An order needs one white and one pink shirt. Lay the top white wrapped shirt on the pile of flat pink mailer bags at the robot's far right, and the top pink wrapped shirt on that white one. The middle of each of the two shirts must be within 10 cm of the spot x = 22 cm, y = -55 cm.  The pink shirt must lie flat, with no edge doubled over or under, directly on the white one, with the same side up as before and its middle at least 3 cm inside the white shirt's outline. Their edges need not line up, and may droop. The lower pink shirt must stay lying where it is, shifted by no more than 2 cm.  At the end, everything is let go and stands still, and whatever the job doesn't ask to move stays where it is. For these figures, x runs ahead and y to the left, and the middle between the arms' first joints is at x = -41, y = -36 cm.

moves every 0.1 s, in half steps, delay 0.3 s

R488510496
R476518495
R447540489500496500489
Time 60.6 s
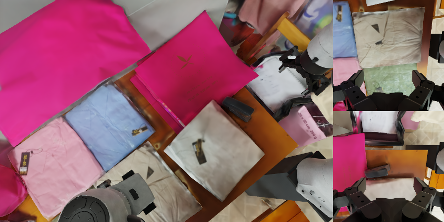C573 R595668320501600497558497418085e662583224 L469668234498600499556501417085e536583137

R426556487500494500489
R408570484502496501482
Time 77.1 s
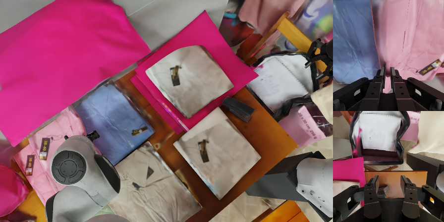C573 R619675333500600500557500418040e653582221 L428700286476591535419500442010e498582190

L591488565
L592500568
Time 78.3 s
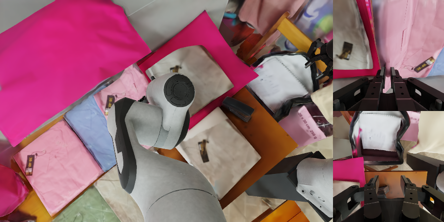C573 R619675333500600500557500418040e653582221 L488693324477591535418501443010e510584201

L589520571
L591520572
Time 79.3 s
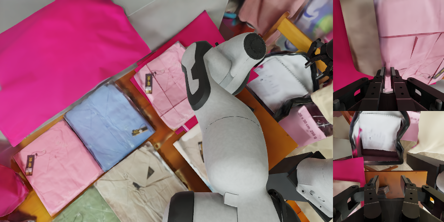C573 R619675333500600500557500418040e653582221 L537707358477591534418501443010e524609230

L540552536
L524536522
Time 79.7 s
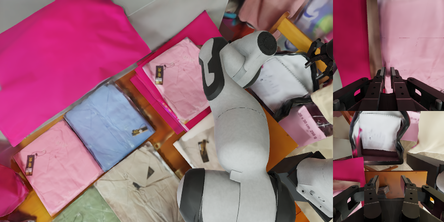C573 R619675333500600500557500418040e653582221 L550720368477591534418501443010e530626239

L506502502
L503500500
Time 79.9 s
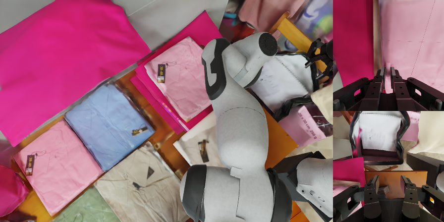C573 R619675333500600500557500418040e653582221 L552723370476591534418500443010e532630241

hold
hold
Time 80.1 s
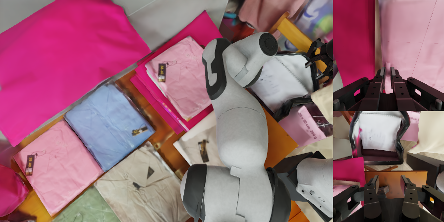C573 R619675333500600500557500418040e653582221 L552724370476591535418500443010e532632241

hold
hold
hold
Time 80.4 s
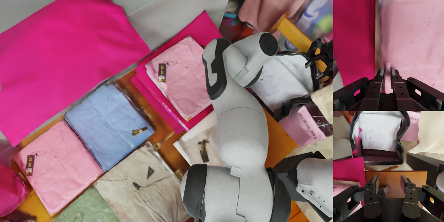C573 R619675333500600500557500418040e653582221 L552724370476591535418500443010e532632241

L500502500500500500516
L500502500500500500516
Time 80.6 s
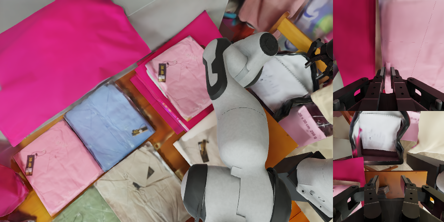C573 R619675333500600500557500418040e653582221 L552724370476591534418500443010e532632241

L500502500500500500515
L499500502500500500507
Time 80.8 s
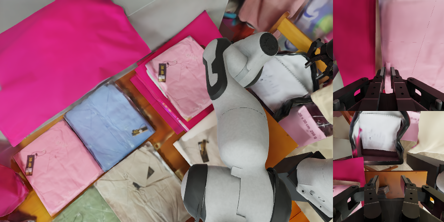C573 R619675333500600500557500418040e653582221 L552724370476591534418500443010e532632241

hold
hold
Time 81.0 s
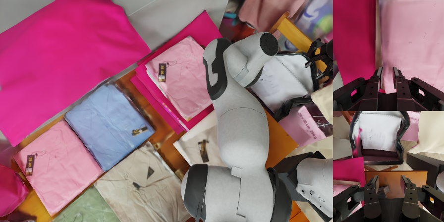C573 R619675333500600500557500418040e653582221 L553724370476591534418500443022e532632241

hold
hold
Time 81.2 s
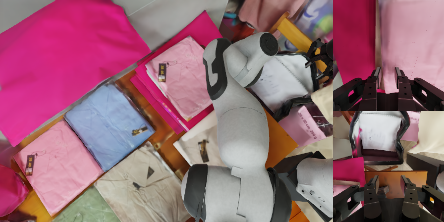C573 R619675333500600500557500418040e653582221 L552724370476591534418500443026e532632241

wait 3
L502488494
L505474489
L505442472500500500514
L505422459500500500514
L490412441500500500513
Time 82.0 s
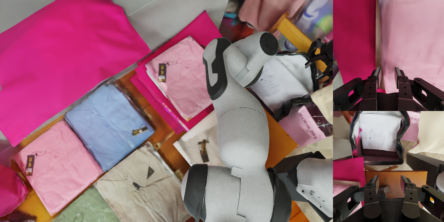C573 R619675333500600500557500418040e653582221 L553723370476591535418500443026e532631241

L477416432500500500505
L457424423
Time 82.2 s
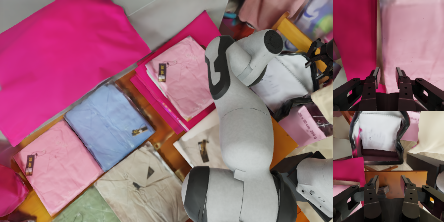C573 R619675333500600500557500418040e653582221 L553716367476591535418501443033e532625238

L449426420
L451436424
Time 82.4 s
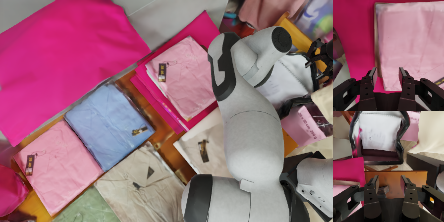C573 R619675333500600500557500418040e653582221 L552706362476591535418500443041e530614233

L458442431
L473462451
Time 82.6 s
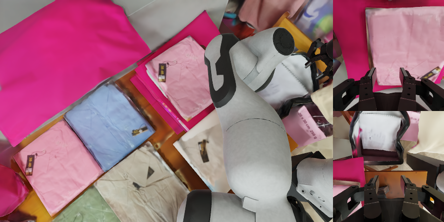C573 R619675333500600500557500418040e653582221 L547698354476591535418500443042e528604226

L482476467
L495494487
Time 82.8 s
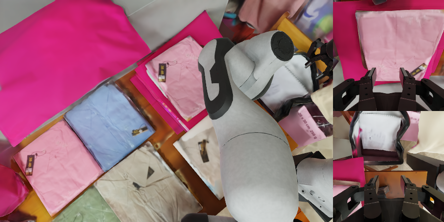C573 R619675333500600500557500418040e653582221 L542691347476591535418500443042e525596218

L499502494
hold
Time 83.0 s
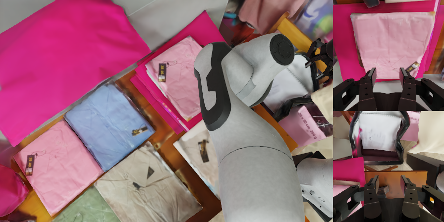C573 R619675333500600500557500418040e653582221 L539686342476591535418500443042e523592213

hold
hold
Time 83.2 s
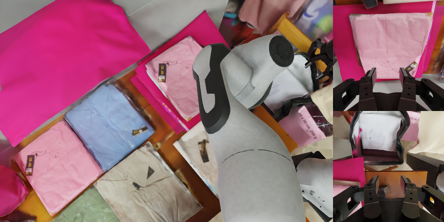C573 R619675333500600500557500418040e653582221 L539686341476591535418500443042e523591212

hold
hold
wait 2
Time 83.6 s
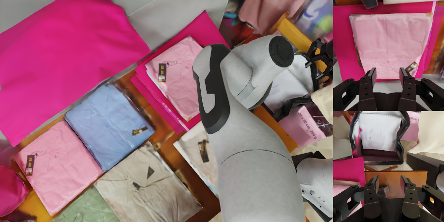C573 R619675333500600500557500418040e653582221 L539686341476591535418501443042e523591212

hold
hold
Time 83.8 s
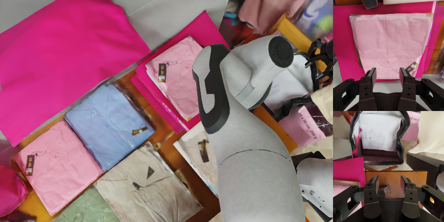C573 R619675333500600500557500418040e653582221 L539686341477591535418501443042e523591212

hold
hold
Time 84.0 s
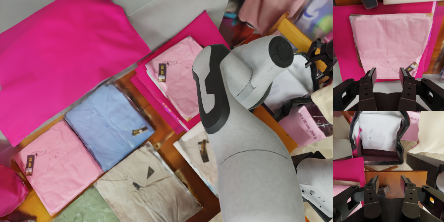C573 R619675333500600500557500418040e653582221 L539686341477591535418501443042e523591212

hold
hold
